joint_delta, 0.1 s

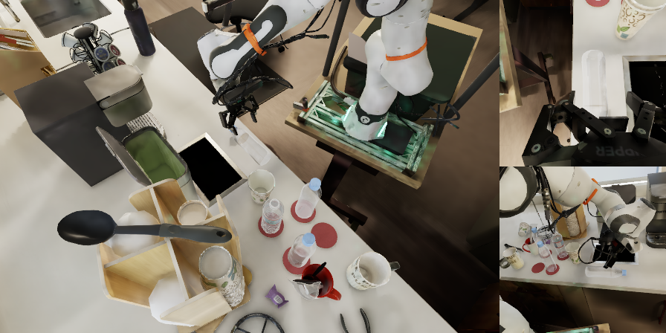R joints -36 19 -21 -119 31 112 32, 340 -351 115, 12 49 -86, 95 -30 -4, 88. Camera 878 29 923, -43 -29 -85, -56 83 0

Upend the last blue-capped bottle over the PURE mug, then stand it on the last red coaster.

R498500500487501531469501
